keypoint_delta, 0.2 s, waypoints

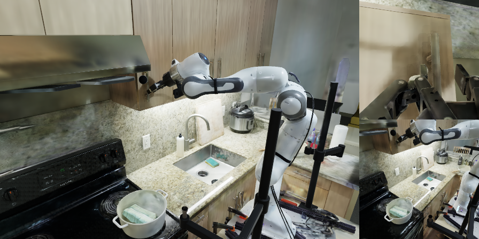R -149 280 1163, -75 54 39, -47 -2 -88, 40. Camera 977, 0 36 93, 100 0 0

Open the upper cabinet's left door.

R476503513497498496503501503
